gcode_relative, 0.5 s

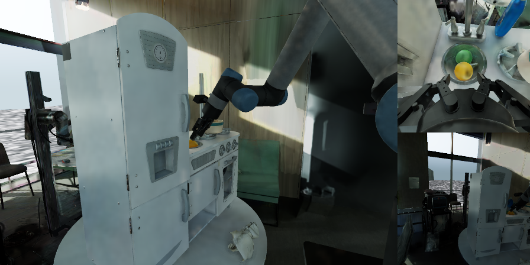R 631 -319 48, 54 -4 -84, -4 -100 2, 70. Camera 303 447 207, 38 -91 -17, -92 -38 -1

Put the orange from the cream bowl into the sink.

G91 G1 X-79.3 Y13.4 Z53.4 A1.2 B3.5 C-5.5 S70.4
